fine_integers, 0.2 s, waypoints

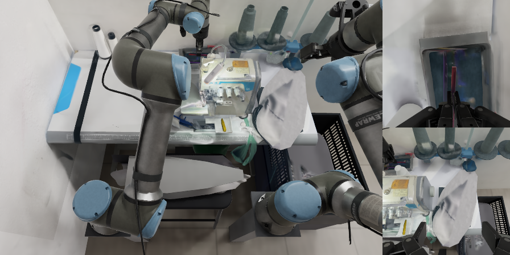R 378 -368 404, 47 -2 -88, -2 -100 1, 87. L 761 -29 69, 0 0 -100, 100 -1 0, 5. Camera -160 32 919, 50 -2 -87, 0 -100 2
37756,-36774,40394,30362,-270,7517,8733,76139,-2852,6940,22345,22025,-22,463

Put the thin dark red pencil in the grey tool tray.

37757,-36777,40398,30361,-270,7518,8735,76038,-2874,4983,22326,22136,-54,42
